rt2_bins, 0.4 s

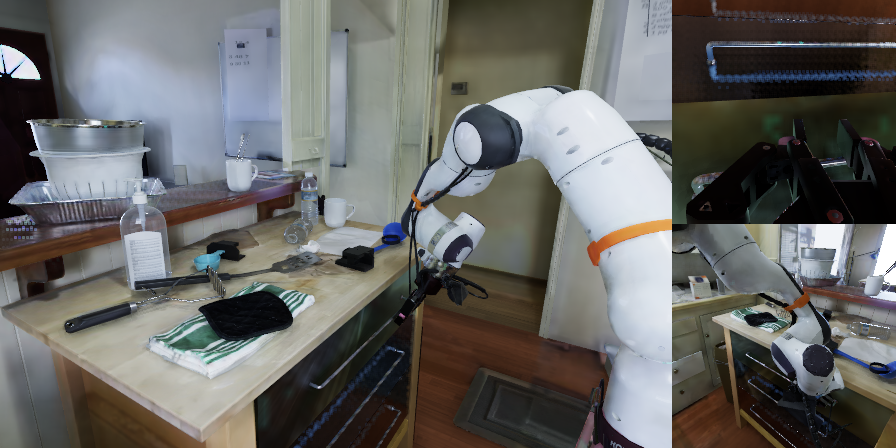R 560 -270 -142, 40 31 -86, -27 94 21, 33. Camera 26 629 430, 63 -73 -28, -75 -66 1

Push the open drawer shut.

0 128 128 128 128 128 128 158
